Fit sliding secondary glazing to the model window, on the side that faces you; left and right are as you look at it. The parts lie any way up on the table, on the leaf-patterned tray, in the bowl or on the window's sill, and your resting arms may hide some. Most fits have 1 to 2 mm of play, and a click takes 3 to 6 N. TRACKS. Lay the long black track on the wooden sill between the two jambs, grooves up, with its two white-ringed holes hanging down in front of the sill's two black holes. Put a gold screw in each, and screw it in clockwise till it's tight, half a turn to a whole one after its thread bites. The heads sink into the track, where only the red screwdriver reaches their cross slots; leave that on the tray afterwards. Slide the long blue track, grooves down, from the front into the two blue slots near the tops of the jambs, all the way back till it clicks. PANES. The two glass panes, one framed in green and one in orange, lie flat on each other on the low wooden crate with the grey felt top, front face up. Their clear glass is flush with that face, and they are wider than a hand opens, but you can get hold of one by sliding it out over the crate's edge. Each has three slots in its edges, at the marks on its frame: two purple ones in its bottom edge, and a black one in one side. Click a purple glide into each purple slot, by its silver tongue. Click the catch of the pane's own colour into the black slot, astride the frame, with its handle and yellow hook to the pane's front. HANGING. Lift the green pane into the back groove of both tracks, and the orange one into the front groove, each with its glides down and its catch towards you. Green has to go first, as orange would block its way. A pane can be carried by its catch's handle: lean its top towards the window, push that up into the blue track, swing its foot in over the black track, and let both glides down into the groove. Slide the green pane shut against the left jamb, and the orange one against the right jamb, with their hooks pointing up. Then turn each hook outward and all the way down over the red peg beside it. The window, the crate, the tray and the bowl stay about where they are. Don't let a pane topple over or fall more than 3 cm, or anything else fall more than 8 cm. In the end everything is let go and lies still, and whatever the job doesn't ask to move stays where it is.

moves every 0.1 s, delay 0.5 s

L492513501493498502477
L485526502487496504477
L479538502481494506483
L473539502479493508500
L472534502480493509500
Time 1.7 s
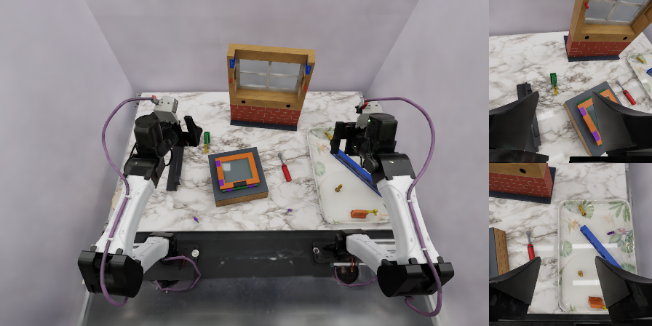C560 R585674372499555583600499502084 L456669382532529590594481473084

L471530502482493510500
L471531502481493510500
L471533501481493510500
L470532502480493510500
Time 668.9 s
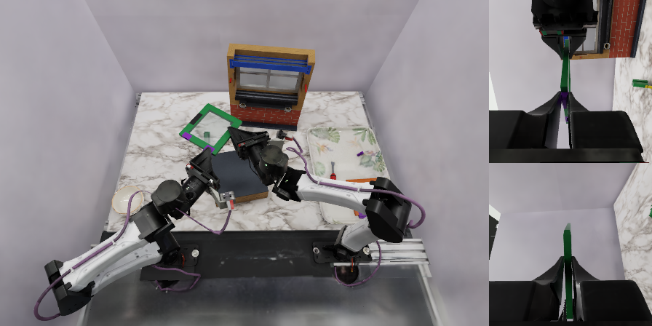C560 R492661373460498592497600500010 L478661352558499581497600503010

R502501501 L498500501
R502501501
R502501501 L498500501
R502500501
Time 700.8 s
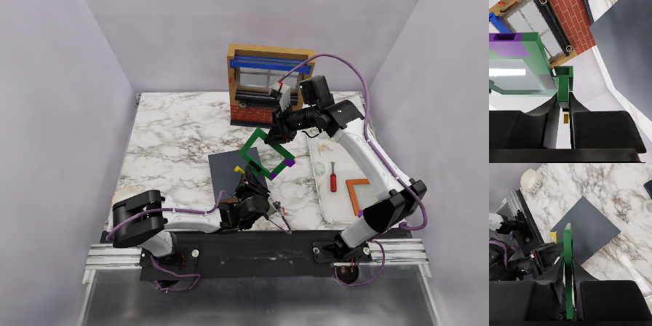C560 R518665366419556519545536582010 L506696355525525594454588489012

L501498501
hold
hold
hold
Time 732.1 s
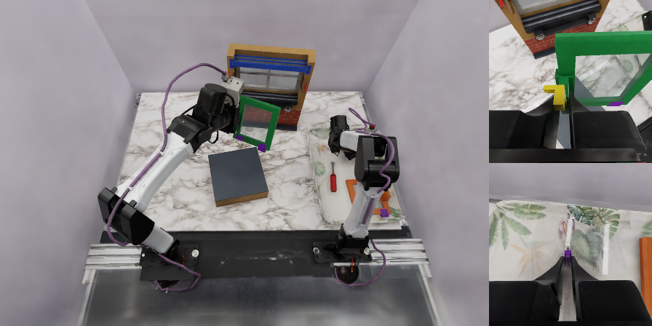C560 R628733395587547513516499401009 L496666386543552574588493453012

hold
hold
R499484499500499500493 L508501499496498494490
R497469499 L516501497493497488490
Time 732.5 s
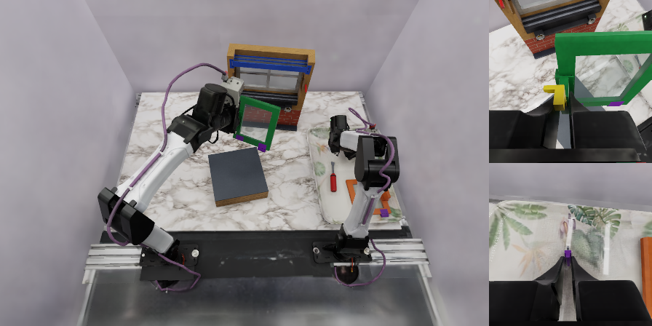C560 R628733395587547514516500401009 L496666386543552574588493454012

R497467499 L517501497493496487490
R491459497503492500493 L522501497491495483490
R484460493505485500493 L528501497490495479490
R484472491503486500493 L525500498491496482490
R480475494505482501493 L527500499491495479490
R475480499506478501493 L529499499490495477490
R469485493506474501493 L533498498489494474490
R467478494508471501493 L536497498488493472490
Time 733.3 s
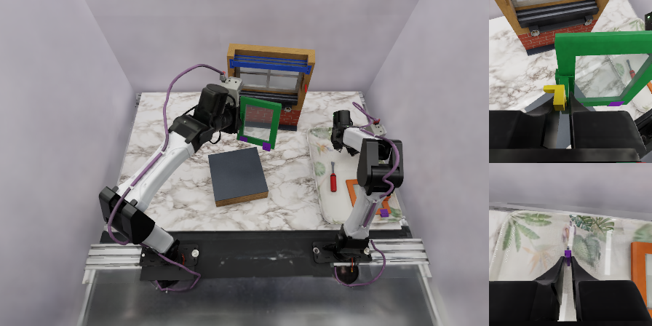C560 R627724394587547517518502402009 L498666385545553572589481459012

R466472500511470501493 L537496498488493471490
R466472501511470502493 L537496498487493471490
R466474500511470501493 L536495499487493470490
R464477499510469501493 L536493499488493470490
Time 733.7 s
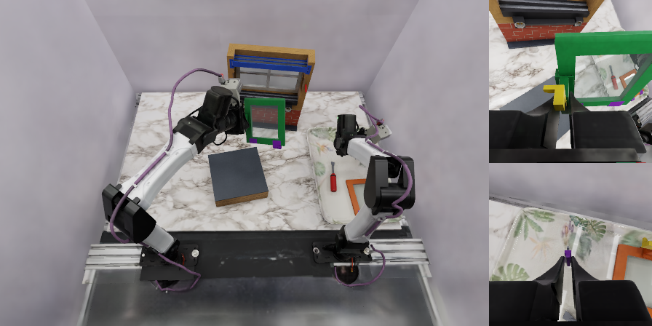C560 R623716388582547532533506406009 L504668384549552570587463466012

R464478497509469501493 L536492499488492470490
R464477497509469501493 L536491499488492470490
R463477497509468501493 L536490499488492469490
R462478496509468501493 L534490500489492469490
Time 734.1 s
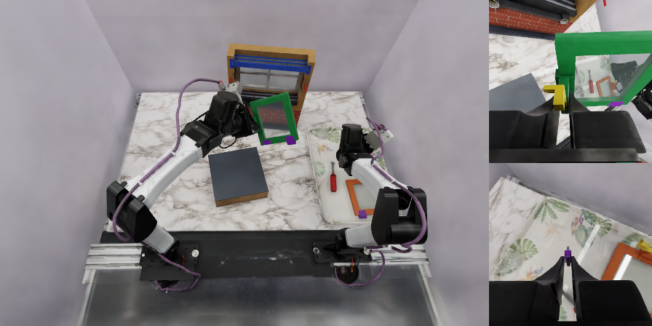C560 R615707384570544556555515418009 L513669382555549568578441479012

R461479495508468501493 L533490501489491470490
R462480493508468501493 L533488502489491470490
R462483491507468501493 L532486502489491470490
R461486489506467500493 L531486503489490469490
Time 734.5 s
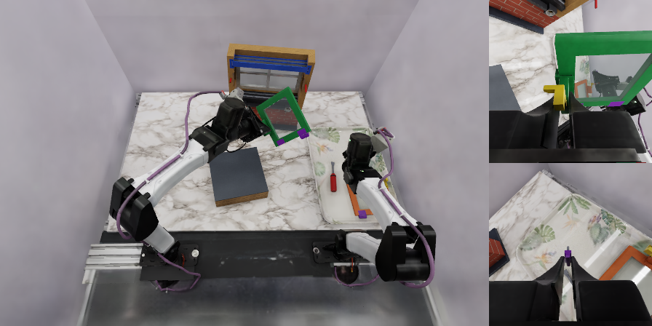C560 R607699380552538576574524437009 L522670381561544566563423493012

R459486489505467500492 L521487504493492476490
R458485489505466500493 L513486506497494483490
R458486488505466501493 L505485507500495489490
R458484488505466501493 L503485507502497492490
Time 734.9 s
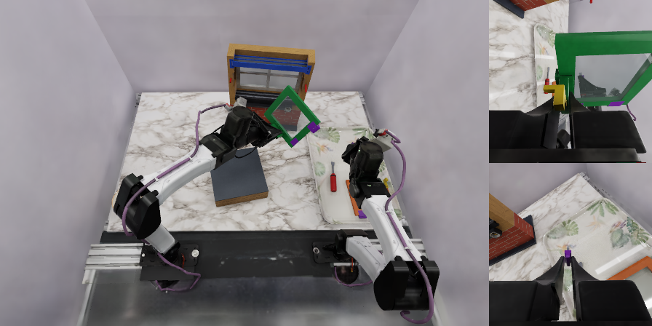C560 R598690377529529591588531463009 L531672379566537565543410508012

R457481487507466501493 L502488506502497494490
R456477487508465501493 L501490505502498496490
R457472486509465501493 L502492504502498497490
R458468485510465501493 L501495503
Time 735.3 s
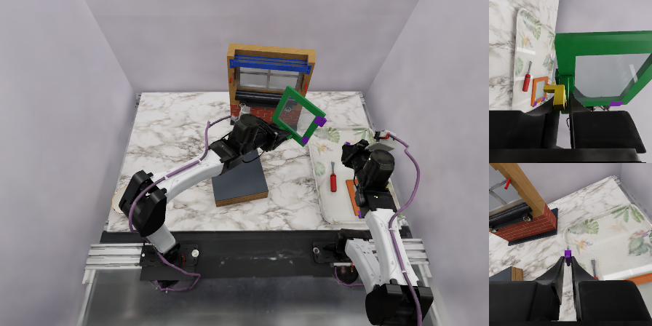C560 R590683372504521598594533489009 L537672378568532566526405518012

R459464484512466501493 L501497502
R460465483512467501493
R469471487510474500493
R472472490510477500493
